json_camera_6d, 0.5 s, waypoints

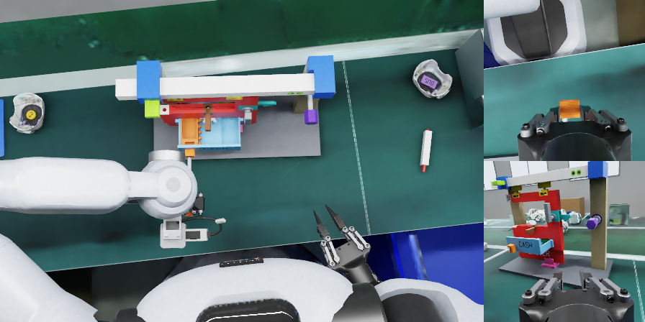R 162 104 1135, -45 -81 37, 89 -43 13, 26. L -118 102 1165, -1 20 98, -100 1 -1, 31. Camera 1273, 0 -17 -99
{"right": {"position": [0.162, 0.104, 1.135], "rotation": [-0.055, -0.390, -0.919, 0.893, -0.432, 0.130], "gripper": 0.026}, "left": {"position": [-0.118, 0.102, 1.165], "rotation": [0.012, 0.979, -0.201, -1.000, 0.010, -0.013], "gripper": 0.031}}

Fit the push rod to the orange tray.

{"right": {"position": [0.162, 0.104, 1.135], "rotation": [-0.056, -0.390, -0.919, 0.893, -0.432, 0.129], "gripper": 0.027}, "left": {"position": [-0.118, 0.091, 1.168], "rotation": [0.012, 0.979, -0.204, -1.000, 0.010, -0.012], "gripper": 0.000}}
